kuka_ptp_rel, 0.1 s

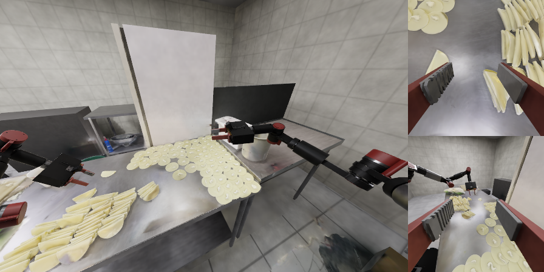R joints -15 67 26 -58 145 62 -76, 568 -46 322, -1 99 -12, 100 1 0, 56. L joints -137 -45 87 -53 -65 109 88, 513 622 79, 21 -54 -82, -95 -32 -3, 59. Torso joints 650. Base. Camera 100 2 583, 87 0 -50, 0 -100 0

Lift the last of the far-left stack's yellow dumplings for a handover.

R: GRIP(56.6)
L: GRIP(58.2)
SET_base({forward -2.7, left 4.3, turn_left -0.39})
